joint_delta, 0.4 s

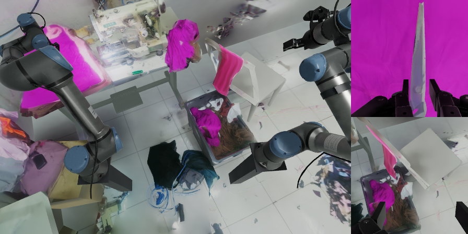R joints -72 -54 -112 -77 82 15, 374 -530 408, 47 0 -88, 1 -100 1, 88. L joints -58 -128 -73 -62 92 -14, 709 768 102, 9 9 -99, 71 -71 0, 29. Camera -254 24 1093, 44 -1 -90, -7 -100 -2

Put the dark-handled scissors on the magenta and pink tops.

L500499500500500500507
